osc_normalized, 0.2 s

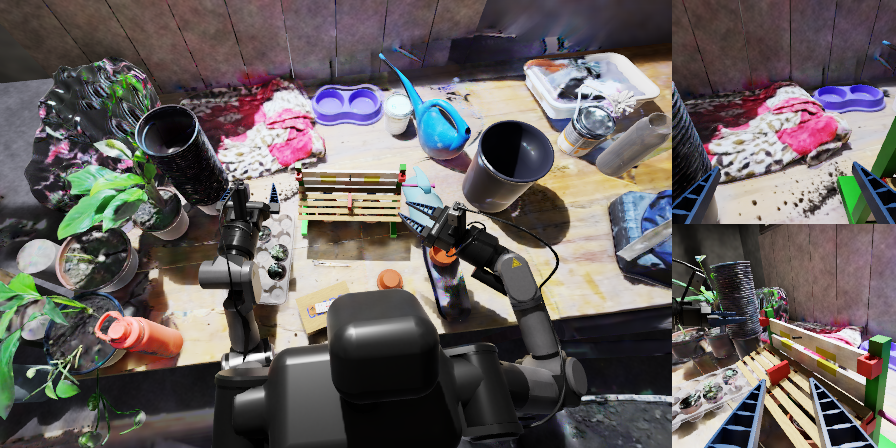R 416 -174 257, 62 78 -3, 78 -62 -10, 36. L 535 222 237, 96 -13 -23, -13 -99 0, 101. Camera 19 30 1137, 39 -2 -92, -9 -100 -2

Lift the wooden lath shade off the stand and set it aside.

[0.002, 0.247, 0.157, 0.357, 0.180, 0.174, 0.30, 0.000, 0.000, 0.000, 0.000, 0.000, 0.000, -1.00]
